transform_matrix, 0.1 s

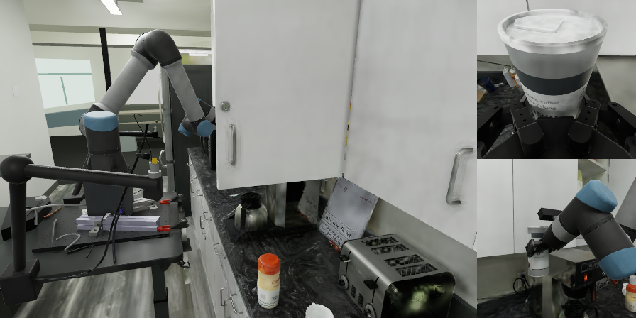R 564 384 476, 83 14 -53, 17 -99 1, 67. Camera 396 -1138 756, 11 96 -28, 99 -11 0
matrix: 0.526 0.166 0.834 0.564 0.096 -0.986 0.136 0.384 0.845 0.008 -0.535 0.476; gripper: 0.067

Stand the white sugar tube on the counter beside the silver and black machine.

matrix: 0.520 0.121 0.846 0.551 0.069 -0.993 0.099 0.408 0.851 0.007 -0.525 0.368; gripper: 0.027
